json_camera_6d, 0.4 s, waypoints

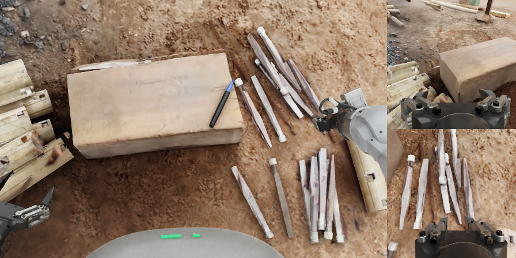R 318 -36 1232, -16 -13 98, 91 -41 9, 31. L -343 110 1019, 23 -60 77, 96 27 -8, 97. Camera 1258, 0 -28 -96
{"right": {"position": [0.318, -0.036, 1.232], "rotation": [-0.384, -0.905, -0.185, 0.909, -0.405, 0.095], "gripper": 0.031}, "left": {"position": [-0.343, 0.110, 1.019], "rotation": [0.157, -0.753, -0.639, 0.961, 0.265, -0.077], "gripper": 0.097}}

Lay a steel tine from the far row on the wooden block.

{"right": {"position": [0.340, -0.081, 1.251], "rotation": [-0.417, -0.891, -0.180, 0.889, -0.441, 0.123], "gripper": 0.032}, "left": {"position": [-0.343, 0.110, 1.019], "rotation": [0.157, -0.753, -0.639, 0.961, 0.265, -0.077], "gripper": 0.097}}
